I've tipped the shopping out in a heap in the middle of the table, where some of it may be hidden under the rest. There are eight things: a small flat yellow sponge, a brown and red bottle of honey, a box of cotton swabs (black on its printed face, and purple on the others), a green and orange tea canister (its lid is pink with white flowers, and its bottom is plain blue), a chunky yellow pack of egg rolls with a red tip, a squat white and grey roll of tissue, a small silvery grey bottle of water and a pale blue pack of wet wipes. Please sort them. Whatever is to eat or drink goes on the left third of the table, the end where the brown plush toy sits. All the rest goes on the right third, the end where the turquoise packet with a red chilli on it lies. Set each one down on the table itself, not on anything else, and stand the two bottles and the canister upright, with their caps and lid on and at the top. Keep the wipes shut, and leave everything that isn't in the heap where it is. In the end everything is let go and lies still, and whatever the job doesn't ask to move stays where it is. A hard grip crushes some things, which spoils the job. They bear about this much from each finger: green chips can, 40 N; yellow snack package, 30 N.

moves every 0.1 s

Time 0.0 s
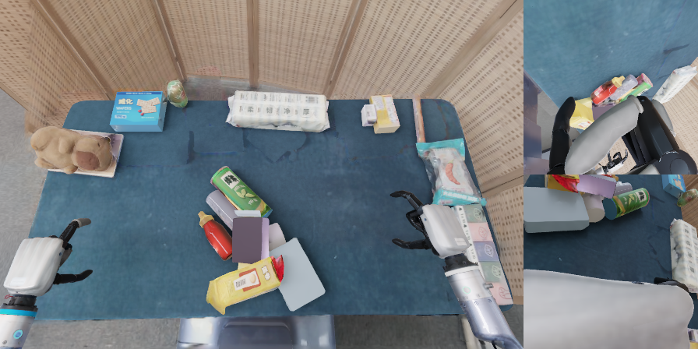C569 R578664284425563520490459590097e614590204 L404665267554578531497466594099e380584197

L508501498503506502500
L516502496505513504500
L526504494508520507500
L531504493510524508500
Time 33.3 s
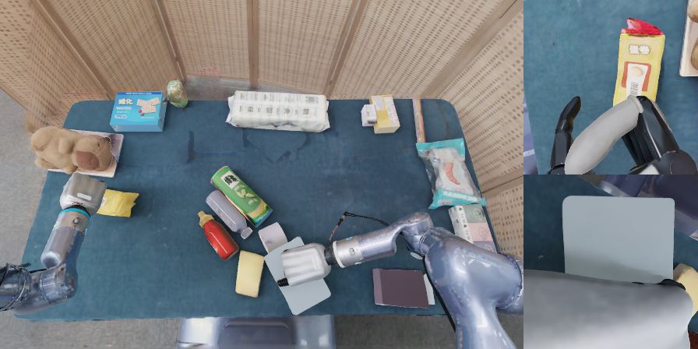C569 R526697256513596477412500453080e573596251 L388683296473595485507517598084e411576247

R497497501
R497498501
hold
hold
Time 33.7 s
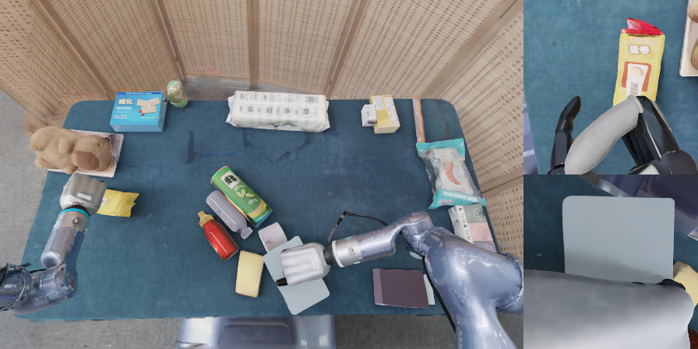C569 R525697256512597477412500453080e574595250 L388683296473595485507517598084e411576247

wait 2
R510492504500507500490
R519484508500514500490
R530479510500523499490
R534478509499527500490
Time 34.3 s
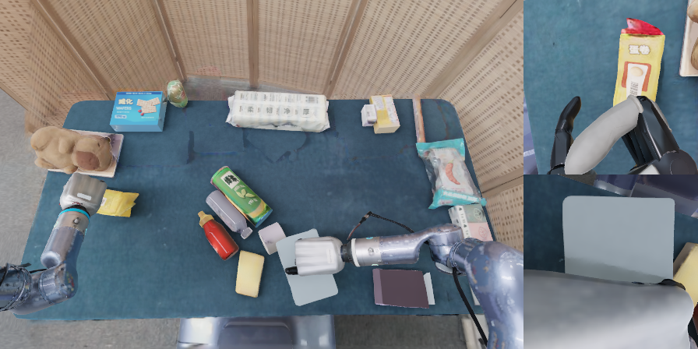C569 R532691260507597477405500470080e580588248 L388683296473595485507517598084e411576247

R538480509498529500490
R538483509498529500490
R538487510499529500490
R537491510499529500490
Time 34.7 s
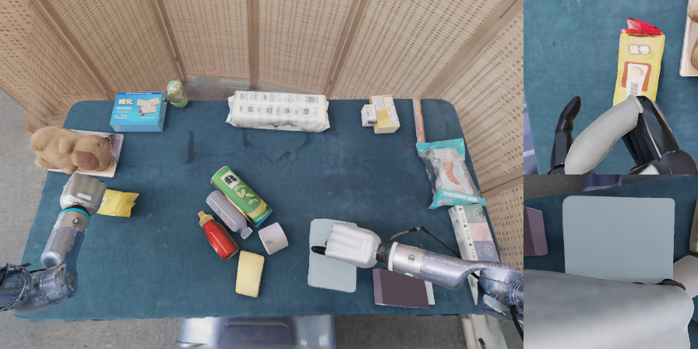C569 R549682267496597476402500517080e593578236 L388683296473595485507517598084e411576247

R537496510498530500490
R537498511498529501490
R536502510499529501490
R537505511500529500490
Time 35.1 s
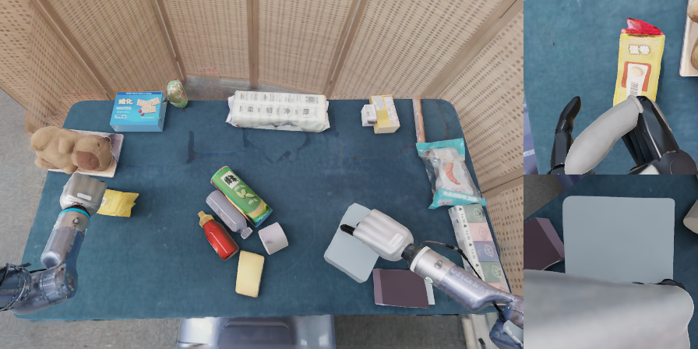C569 R566682274486597480418499557080e600577229 L388683296473595485507517598084e411576247

R535510510499529501490
R534513511499528501490
R534521511499528501490
R533528511499528501490
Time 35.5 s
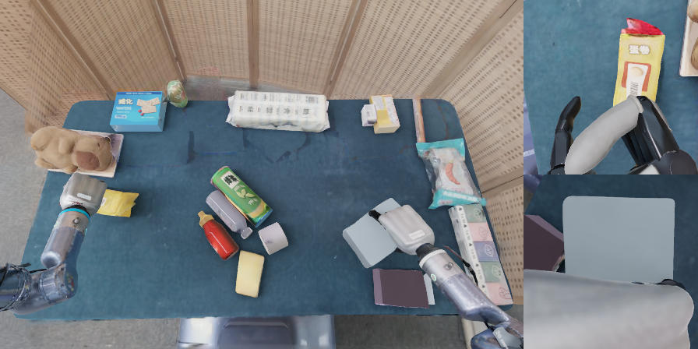C569 R580687279479597487445499584080e603581225 L388683296473595485507517598084e411576247

R529535510499525501490
R525538512500522501490
R517535510501514501490
R511531507501508500490
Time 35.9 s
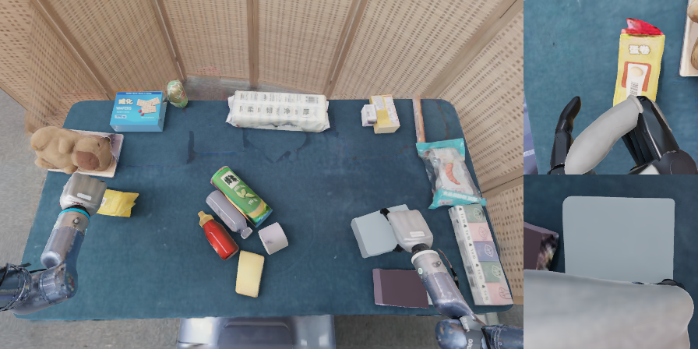C569 R590703283474596493475500597080e604597227 L388683296473595485507517598084e411576247

R507523504501504499490
R504518503
R502509502501500500522
R502503501500500500522
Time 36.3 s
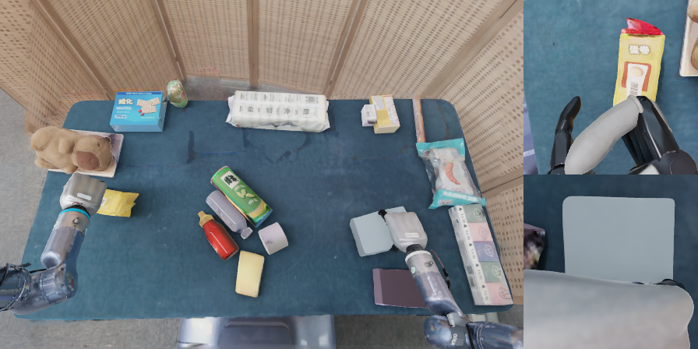C569 R591709284474597494477500597084e603604227 L388683296473595485507517598084e411576247

R502500501500500500518
R501501499500500500506
R500502498
R500502498
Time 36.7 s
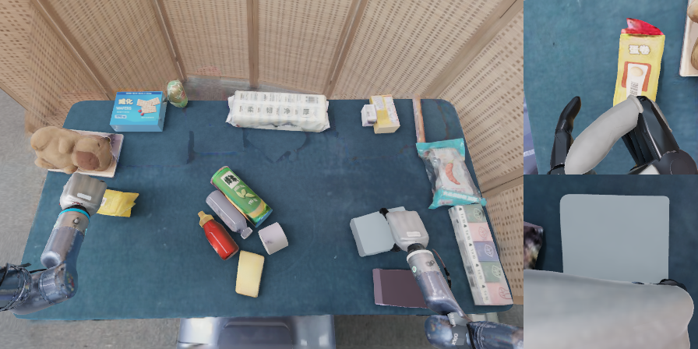C569 R592709284475597495477499597089e603604226 L388683296473595485507517598084e411576247

R499502498
R499502498
R500501499
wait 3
R503486500
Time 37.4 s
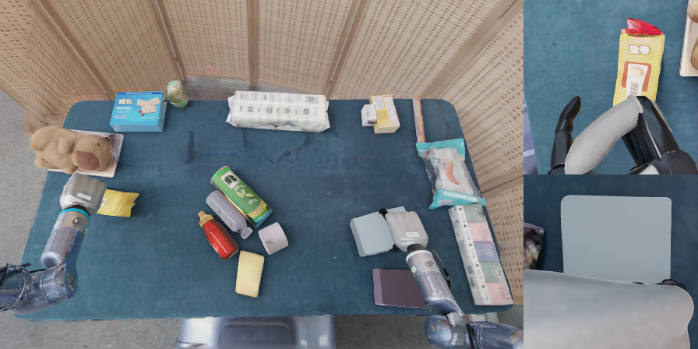C569 R592709284475597495477499597089e603603226 L388683296473595485507517598084e411576247

R506471501
R499461501500497500500
R489461497499495500500
R465471490499488501495
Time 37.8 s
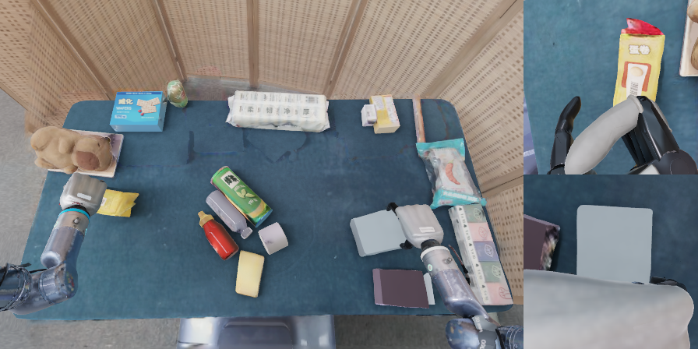C569 R591694284476597494472499596089e604589226 L388683296473595485507517598084e411576247

R445480485499482501495
R435488482498479501495
R437489485499480501500
R437493484499479501500
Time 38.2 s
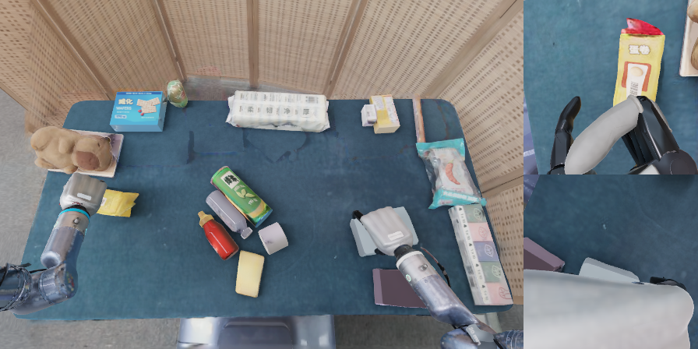C569 R570689279479597487449500586088e602584228 L388683296473595485507517598084e411576247

R436495483499479501500
R436499483499479501500
R435500483499479501500
R436501484499479501500
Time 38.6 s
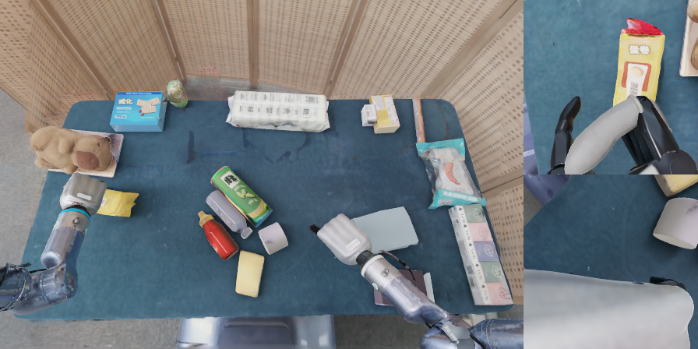C569 R541688272484597480423500564088e596586235 L388683296473595485507517598084e411576247

R435501485500478501500
R435505484500478500500
R436507485500479500500
R438512486500479500500
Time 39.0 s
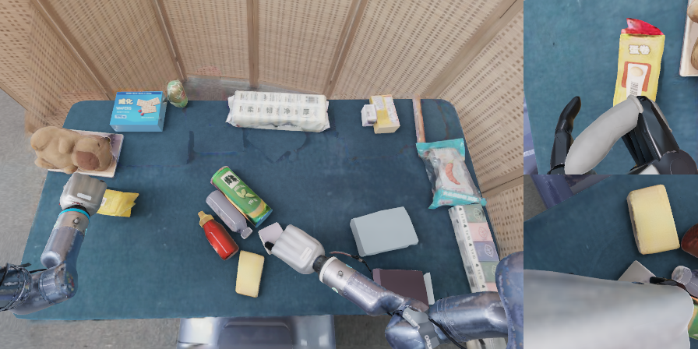C569 R519690265490597476409500541088e587589244 L388683296473595485507517598084e411576247

R439517487500479500500
R449524488500482500500
R458528490501486500500
R478527493501493500500
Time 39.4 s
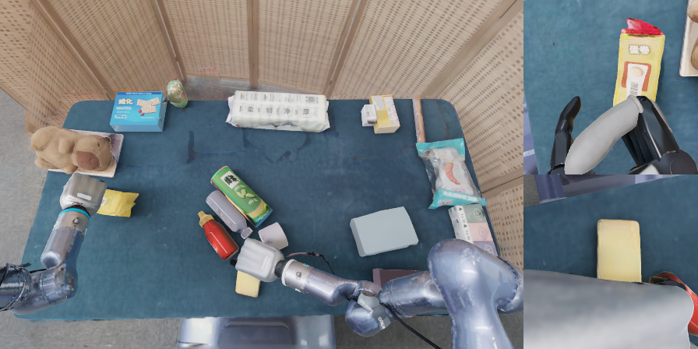C569 R497699259496596474401500517088e573599250 L388683296473595485507517598084e411576247

R490522496500497500500
R499512500
R501504500
R500501500
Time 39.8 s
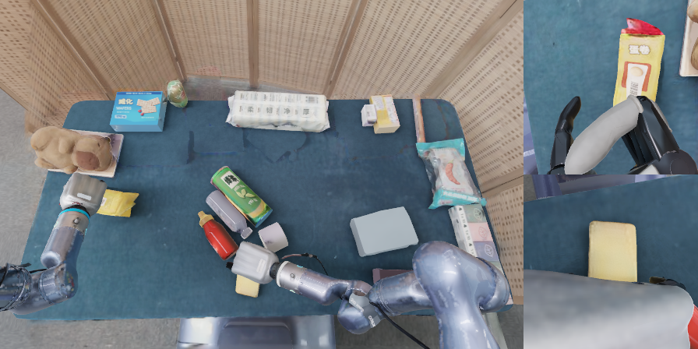C569 R494704258496596474401500514088e571605250 L388683296473595485507517598084e411576247

hold
R500503499
R500506498501500500500
R501507498
R501507498
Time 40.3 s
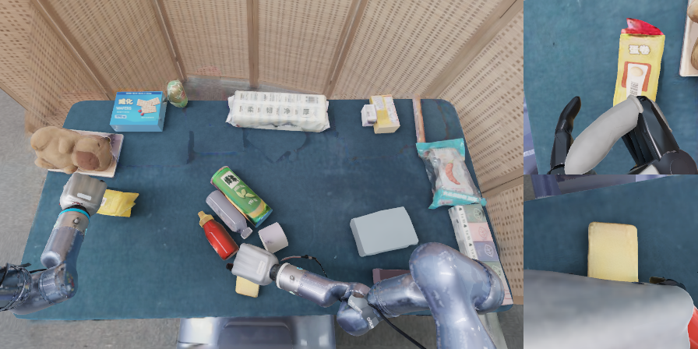C569 R494706258496597474401500514088e571607250 L388683296473595485507517598084e411576247

R500507499
R500507499
R500507499
R500507499
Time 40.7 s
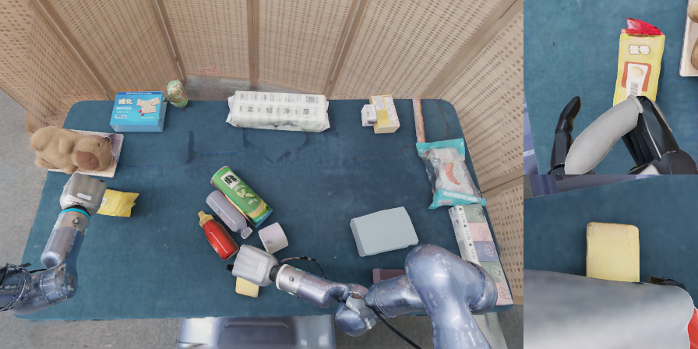C569 R494709257496597475401500514088e571609250 L388683296473595485507517598084e411576247

R500507498
R500507499
R500507499
R500506499
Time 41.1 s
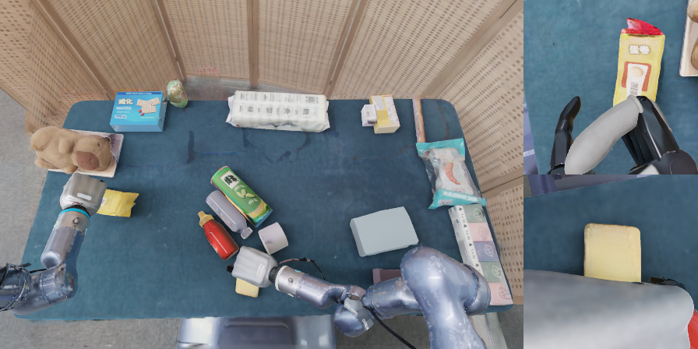C569 R494712256496597475401500514088e570612249 L388683296473595485507517598084e411576247

R500507499
R500507498
R501507498
R500504499
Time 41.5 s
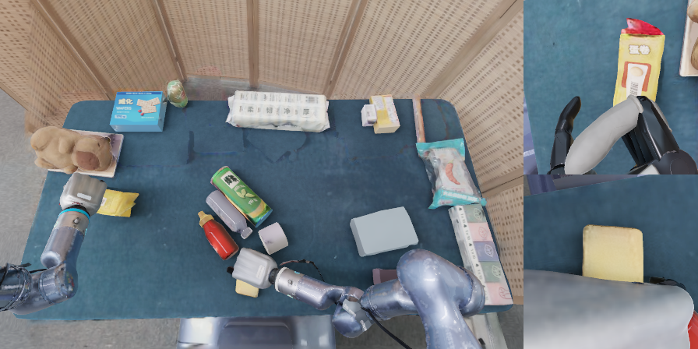C569 R494714256496597475401500514088e570614248 L388683296473595485507517598084e411576247

hold
hold
hold
R500500501500500501460
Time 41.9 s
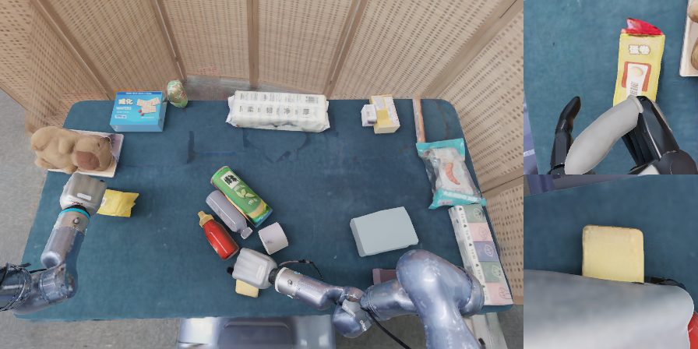C569 R494714256496597475401500514076e570614248 L388683296473595485507517598084e411576247

R500500501499501501460
R501500501500501500460
R500500500500500500460
R499500499500500501460
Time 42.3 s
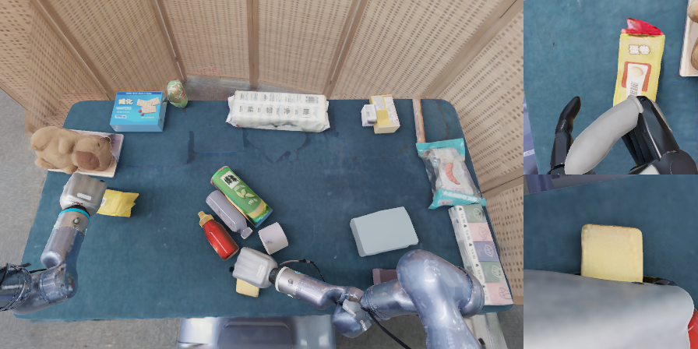C569 R494714256496597475401499514053e570614248 L388683296473595485507517598084e411576247

R500500500500500501460
R500495501
R501490501
R499481500
